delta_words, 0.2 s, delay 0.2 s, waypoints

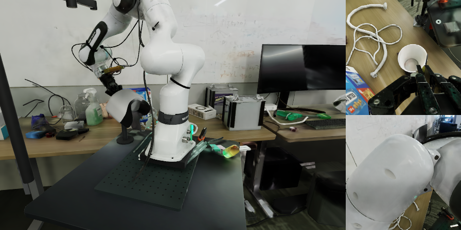R -312 298 1142, 56 81 -21, -42 6 -90, 11. Camera 525, 0 33 94, 100 0 0

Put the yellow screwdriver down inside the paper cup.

R right 73 up 5 near 14 tipnear 6 ccw 14 tipright 8 close 11
